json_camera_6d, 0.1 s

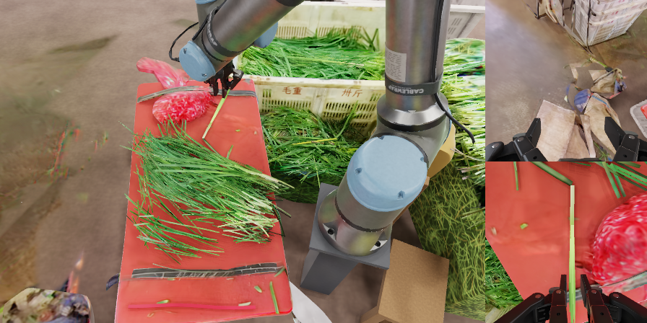R -64 -199 984, -1 56 83, -95 -27 17, 22. L -324 427 31, -47 37 80, 29 -79 54, 87. Camera 1120, 1 -56 -83
{"right": {"position": [-0.064, -0.199, 0.984], "rotation": [-0.321, 0.784, -0.532, -0.947, -0.273, 0.170], "gripper": 0.022}, "left": {"position": [-0.324, 0.427, 0.031], "rotation": [-0.832, -0.487, -0.266, 0.290, -0.790, 0.540], "gripper": 0.087}}

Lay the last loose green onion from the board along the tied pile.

{"right": {"position": [-0.064, -0.190, 0.997], "rotation": [-0.324, 0.784, -0.530, -0.946, -0.271, 0.177], "gripper": 0.021}, "left": {"position": [-0.324, 0.427, 0.031], "rotation": [-0.832, -0.487, -0.266, 0.290, -0.790, 0.540], "gripper": 0.087}}
